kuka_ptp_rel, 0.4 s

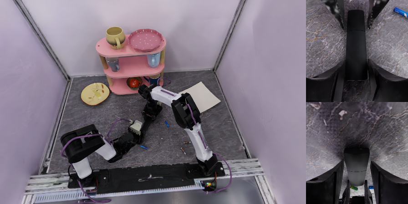R joints 35 132 106 -65 0 69, 324 -29 17, -3 1 -100, -55 -83 1, 48. L joints -59 102 19 63 -24 -8, 244 24 25, 79 -52 -32, -55 -83 0, 38. Camera -176 -25 925, 57 -3 -82, -7 -100 -1

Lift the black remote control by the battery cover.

R: PTP_REL {A1 0.26, A2 0.15, A3 -1.02, A4 1.26, A5 0.67, A6 0.26}
R: GRIP(43.5)
L: PTP_REL {A1 0.00, A2 -0.13, A3 0.01, A4 -0.15, A5 0.05, A6 0.01}
L: GRIP(0.1)
